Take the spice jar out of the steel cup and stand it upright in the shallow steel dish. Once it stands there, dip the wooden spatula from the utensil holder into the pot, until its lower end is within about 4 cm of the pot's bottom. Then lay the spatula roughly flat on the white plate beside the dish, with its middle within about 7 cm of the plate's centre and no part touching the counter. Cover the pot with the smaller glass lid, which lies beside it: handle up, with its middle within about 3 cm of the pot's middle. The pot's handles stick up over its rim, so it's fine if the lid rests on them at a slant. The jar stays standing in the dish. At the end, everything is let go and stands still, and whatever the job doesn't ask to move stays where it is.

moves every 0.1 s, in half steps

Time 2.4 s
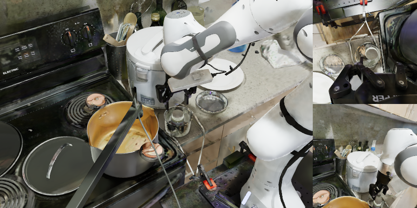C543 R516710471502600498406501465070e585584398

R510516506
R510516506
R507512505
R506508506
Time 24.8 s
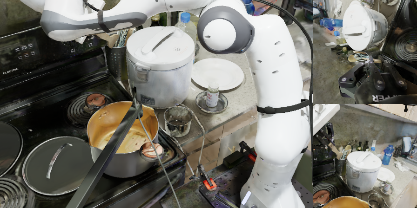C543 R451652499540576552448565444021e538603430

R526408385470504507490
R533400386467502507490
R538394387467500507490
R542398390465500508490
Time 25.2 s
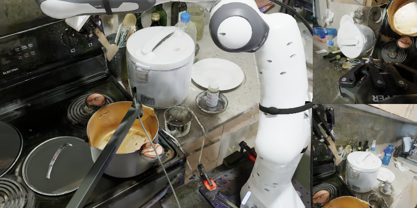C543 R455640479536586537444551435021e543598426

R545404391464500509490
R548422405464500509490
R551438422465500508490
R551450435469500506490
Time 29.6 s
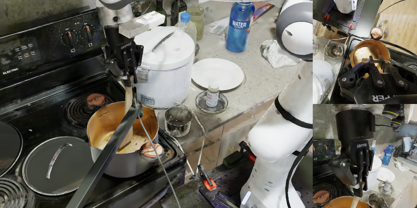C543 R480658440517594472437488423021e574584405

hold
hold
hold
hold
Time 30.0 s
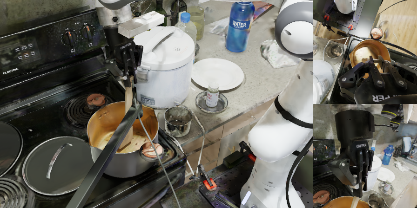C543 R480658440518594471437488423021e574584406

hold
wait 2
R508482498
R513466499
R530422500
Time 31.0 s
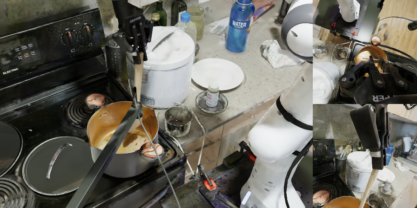C543 R489636440518594472436489424021e578584402

R586388519507502508490
R588426531507502508490
R588454540508504507490
R588482543509504509490
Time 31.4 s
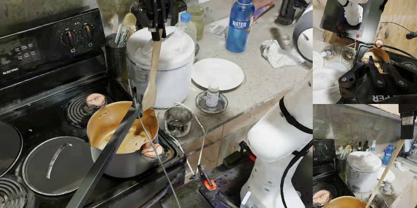C543 R502623445515596475434491426021e584584397

R589500545509504509490
R589514542509502509490
R591524541511502508490
R589530542512502509490
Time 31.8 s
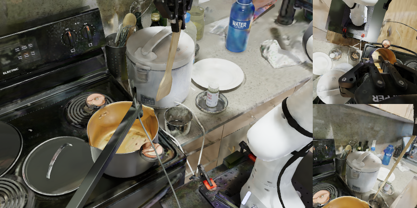C543 R515622453513597477431492428021e589585393

R586534544513504511490
R583536548516504512490
R583538548516504512490
R581540547516504512490
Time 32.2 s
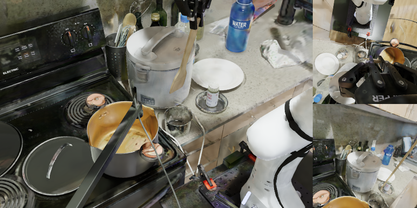C543 R527624461509598482428493431021e594586387

R579544548516504512490
R578546551518504513490
R576546552518504513490
R574548551518504513490
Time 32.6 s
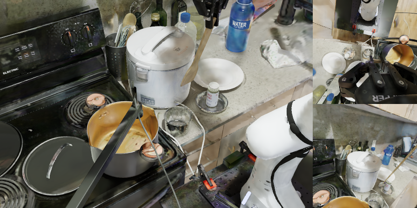C543 R539629469504599487425495434021e599588382

R572550552517504511490
R570552553519504510490
R568556554519504510490
R567558555520504512490
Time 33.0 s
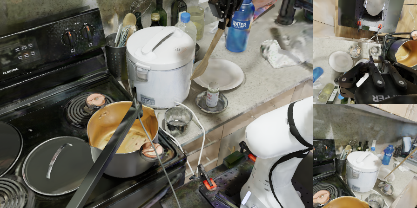C543 R550634478500600494422496437021e601590378

R564558554520504512490
R564558554520504512490
R562558555522504511490
R561558553522506511490
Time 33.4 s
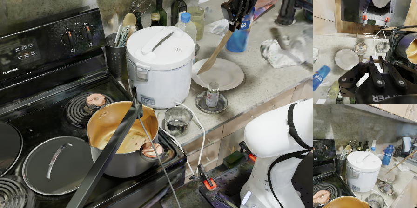C543 R559642487495600501419497441021e603591375

R559560554521506509490
R558560555521506509490
R556558556521504509490
R552560561521504509490
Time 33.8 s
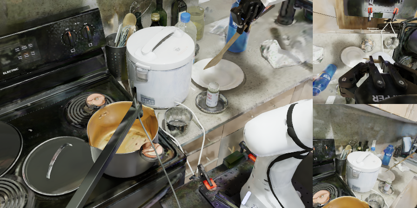C543 R568649496492599509416498445021e604592374

R548560563521504509490
R546562566521506509490
R537564571518506508490
R530566575517506506490
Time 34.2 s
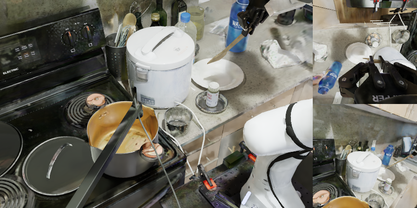C543 R574657506487598517414497449021e604592376

R523566579517504506490
R515566581516504505490
R507566583515504506490
R501564584515504506490
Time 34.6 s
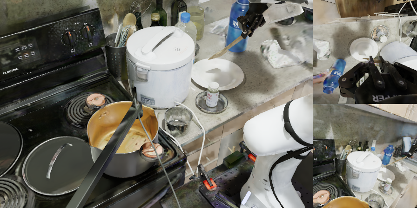C543 R577666518486596524412499453021e602589383

R492562584513502507490
R483562585514502508490
R476560584512502509490
R474560585511502508490
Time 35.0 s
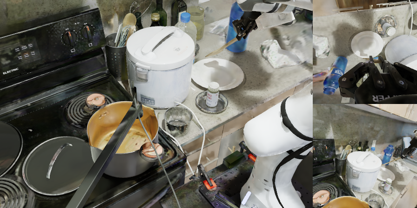C543 R575675529485595528410499456021e599586394

R475556587513504507490
R482566579513504507490
R488576569510504506490
R495586557510504506490
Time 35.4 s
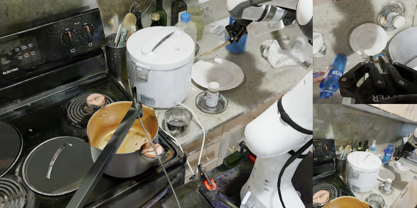C543 R572686539483593532409498458021e595584406

R499570544509502504490
R510564510507500501490
R521560479504500500490
R527566458502500499490
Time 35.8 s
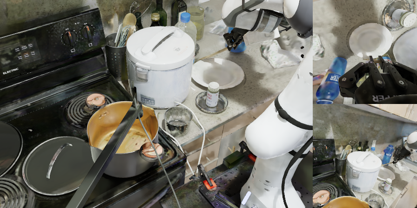C543 R573695541484593533409499459021e591584414

R528578443497500499490
R527586437496500497490
R525594443495498496490
R524598448495498496490
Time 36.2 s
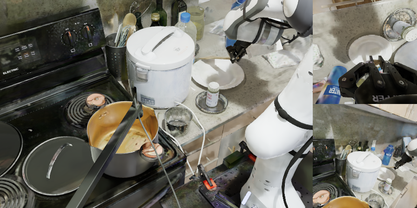C543 R576706534485594530409498459021e591584415

R522602453494498497490
R519604460493500495490
R517598468494500494490
R516588475496500493490
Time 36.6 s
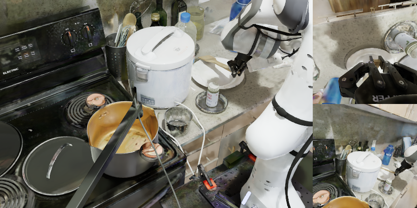C543 R578720528486596525409497460021e587585422

R514576481499500494490
R515556485
R514546488500498496490
R515536490
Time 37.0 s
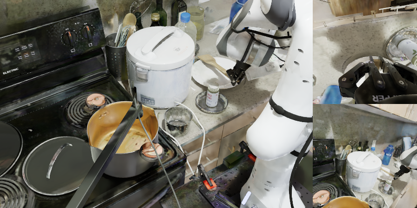C543 R579728526488597522409498459021e583587428

R513532491
R514530492503500496490
R512528493
R512528493502500495490
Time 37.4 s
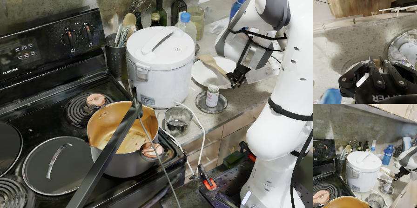C543 R579731525488597522409498459021e580588431

R512528493
R512524493
R513518495
R513512495
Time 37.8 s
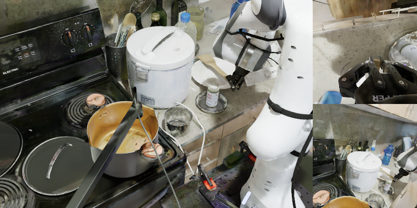C543 R579734525489597521409499459021e579589433

R512508498
R511506496
R511506496
R511504496
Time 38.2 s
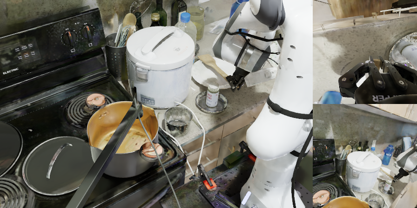C543 R579734525489597522409499459021e578589434

R511504494
R508502493
R504500495
R502498495
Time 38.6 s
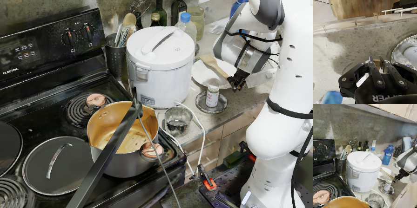C543 R581735525490597523409500459021e578589434

R500498496
R498498496
R498496496
R498496496
R498496496
R498496496
R498496496
R497496499
R498496501
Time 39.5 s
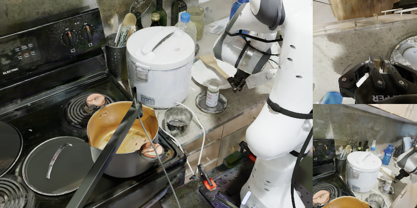C543 R581735524490597522409500459021e578589434

R498496501
R499496503
R499496503
hold
hold
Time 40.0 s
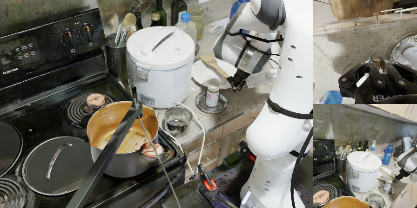C543 R580735524490597523409500459021e579589433

hold
hold
hold
R500502500498500501519
R500502500498500501519
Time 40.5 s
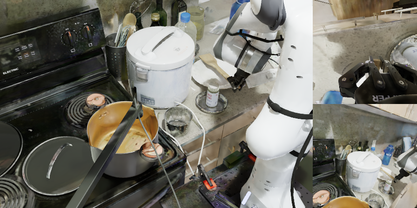C543 R580735524490597523409500459025e579589433

R500502500498500501519
R501502502498500501512
hold
hold
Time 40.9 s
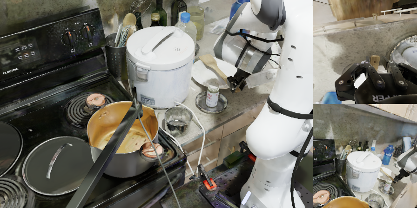C543 R580735524490597522409500459040e579589433

hold
hold
hold
hold
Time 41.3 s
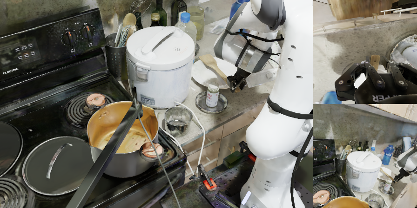C543 R580735524489597522409499459040e579588433

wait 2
R501468493
R501436486498500501500
R474400464496504514500
R441374439495508528500
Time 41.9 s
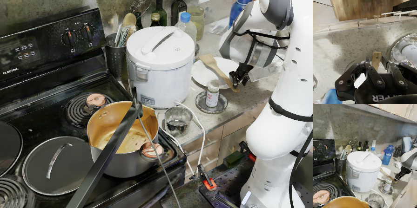C543 R581728524490598519409499459040e584587427

R413362418494508540500
R428394428496506534500
R429396425496506534500
R426398420493508533500
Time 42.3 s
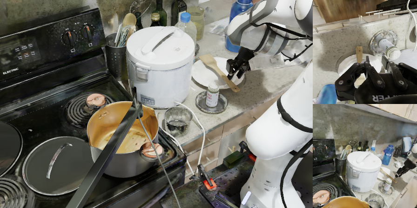C543 R572711516474595516410482461040e597585407

R414390415491510533500
R401388411491512530500
R393390410491514525500
R396412416492514518500
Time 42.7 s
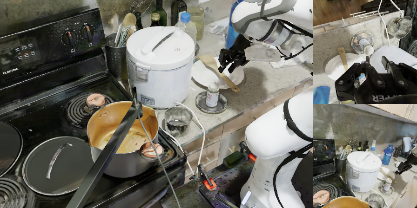C543 R559695505462592512411468467040e604587391

R403434423493514513500
R410450433491514509500
R412466439491514505500
R409472443489516501500
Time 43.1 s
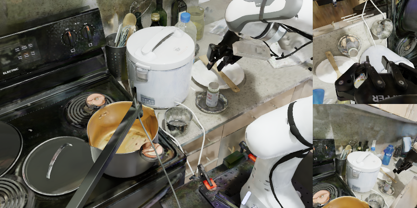C543 R547687497460591510411464473040e607590381

R406478445488516500500
R401482445489516497500
R399486446488514495500
R399490449487514493500
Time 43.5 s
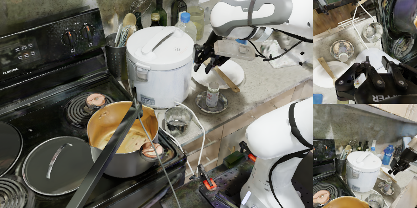C543 R534685490465593508408467480040e605591379

R398490451488516491500
R397490454487516489500
R396492457487516489500
R393496459484516488500
